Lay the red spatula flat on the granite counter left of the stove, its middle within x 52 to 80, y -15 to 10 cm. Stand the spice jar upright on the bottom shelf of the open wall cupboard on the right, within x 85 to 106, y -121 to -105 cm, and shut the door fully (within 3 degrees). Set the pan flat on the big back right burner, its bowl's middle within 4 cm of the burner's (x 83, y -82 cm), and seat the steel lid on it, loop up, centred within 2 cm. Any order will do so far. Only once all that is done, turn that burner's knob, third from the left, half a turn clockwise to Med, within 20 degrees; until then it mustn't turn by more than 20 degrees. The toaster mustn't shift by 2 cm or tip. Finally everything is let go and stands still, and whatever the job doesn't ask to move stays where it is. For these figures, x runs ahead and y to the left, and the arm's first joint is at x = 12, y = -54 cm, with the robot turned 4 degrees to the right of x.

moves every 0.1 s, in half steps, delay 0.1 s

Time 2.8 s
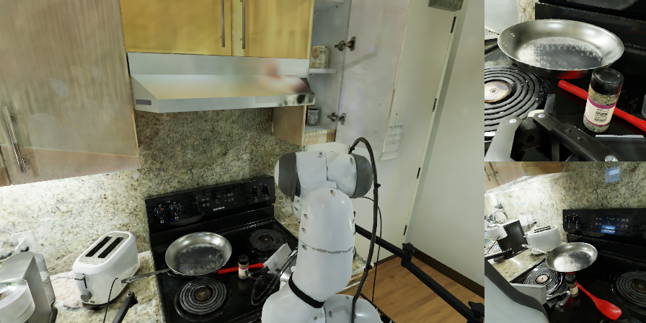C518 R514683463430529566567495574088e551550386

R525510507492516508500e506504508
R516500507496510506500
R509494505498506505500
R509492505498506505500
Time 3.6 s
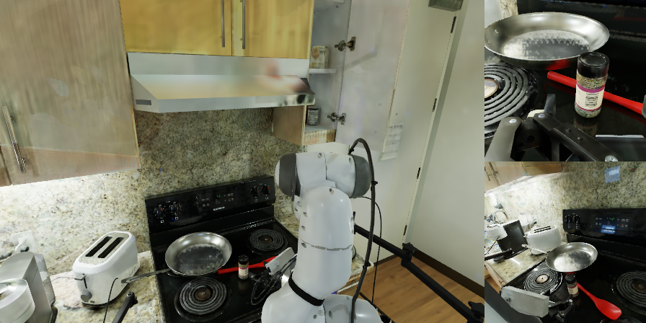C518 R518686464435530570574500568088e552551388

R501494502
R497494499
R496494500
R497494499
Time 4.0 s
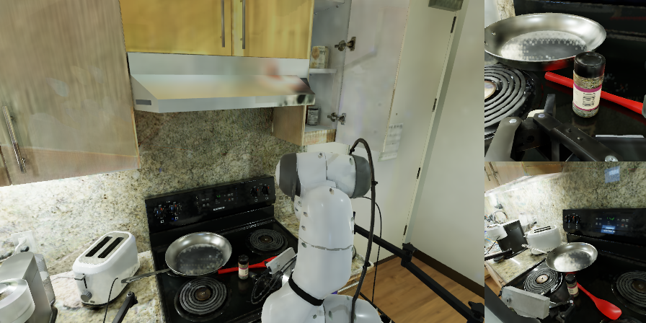C518 R518686464436530571574501567088e552551388

R497496499
R499496498
R499496498
hold
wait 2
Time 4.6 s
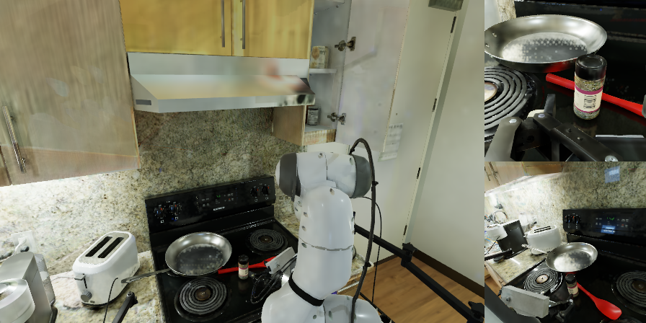C518 R518685464436529571574501567088e552551388

hold
hold
hold
R494512511503500503492
R485522521507500506492
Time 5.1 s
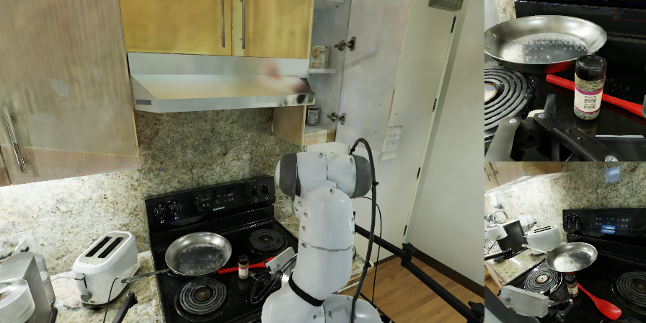C518 R518685464436529571574500567086e552551389

R471538540510500509481
R461560553515498509487
R455572564514498507485
R452578567511496506494
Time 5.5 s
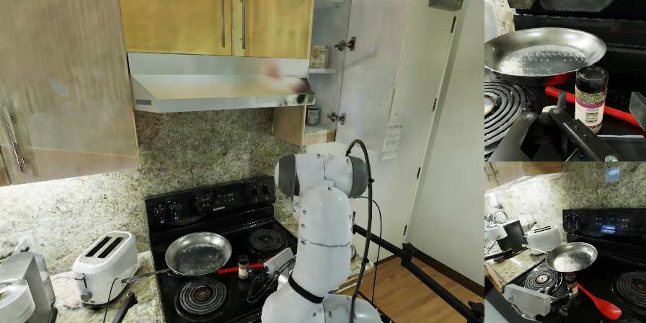C518 R514684468435522573575502566067e552554393

R451574566507496501500
R449564564504496498500
R455550553
R461538542503496497500
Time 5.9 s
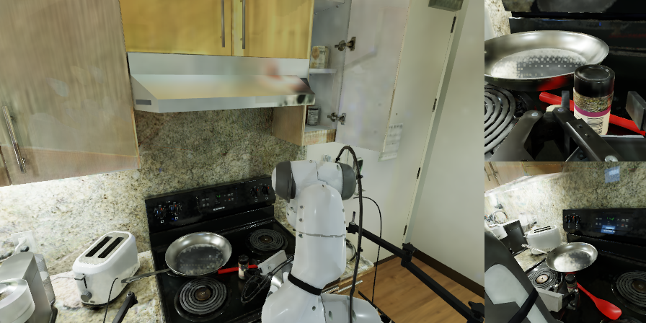C518 R508690476434517574575503566062e552561405

R472534531502496495500
R478532526501498493500
R486532519500498494460
R487532512499498492460
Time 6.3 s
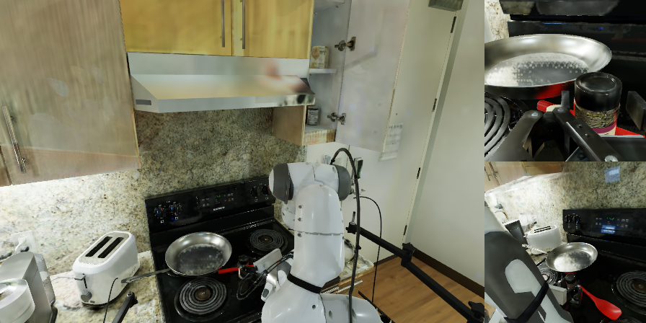C518 R505691481434515574575502566060e550564407

R490534506499496492460
R492534506499496492460
R492534506499496492460
R492534506499496492460
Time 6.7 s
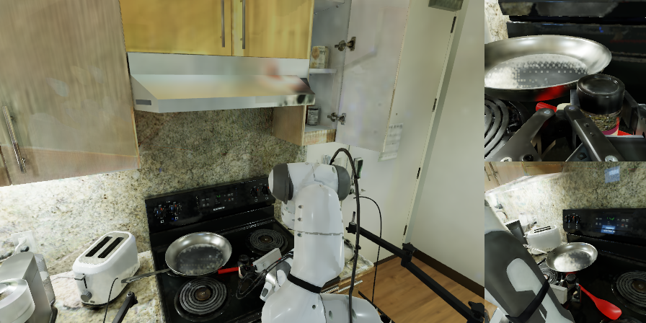C518 R505691481434515574575502566045e550564407

R493534503499496492460
R496534500497498493490
R500534496495498493490
R503534492495500493490
